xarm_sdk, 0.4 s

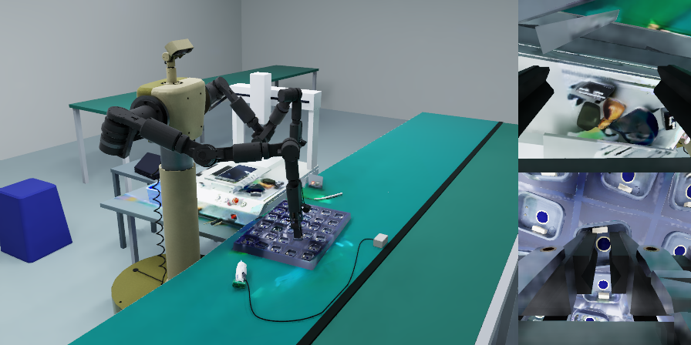R 595 -183 55, 11 1 -99, 10 -99 0, 10. L 406 427 118, -1 0 -100, 1 -100 0, 78. Camera 984 -1679 859, -32 88 -34, 94 34 0
right.set_servo_cartesian([594.7, -182.8, 55.1, -180.0, -6.5, 5.9])
right.set_gripper_position(114)
left.set_servo_cartesian([406.2, 427.3, 117.9, -179.7, 0.7, 0.4])
left.set_gripper_position(850)

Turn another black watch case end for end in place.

right.set_servo_cartesian([595.7, -183.2, 56.9, -185.1, -5.2, 53.6])
right.set_gripper_position(253)
left.set_servo_cartesian([406.3, 427.1, 117.7, -179.8, 0.6, 0.4])
